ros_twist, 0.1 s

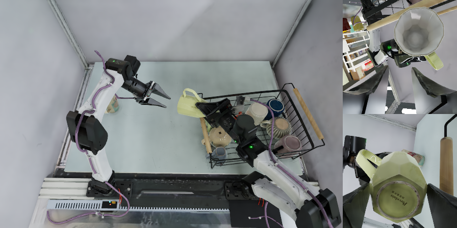R 266 -93 261, 82 57 -4, 16 -29 -94, 78. L 283 53 286, -19 -79 -58, 87 -41 27, 31. Camera -174 -3 966, 51 4 -86, 2 -100 -3

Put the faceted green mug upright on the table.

right_twist: {linear: {x: -0.013, y: 0.012, z: 0.005}, angular: {x: 0.08, y: -0.03, z: 0.04}}
right_gripper: {position: 0.055}
left_twist: {linear: {x: -0.005, y: -0.013, z: -0.002}, angular: {x: -0.03, y: 0.04, z: 0.02}}
left_gripper: {position: 0.032}
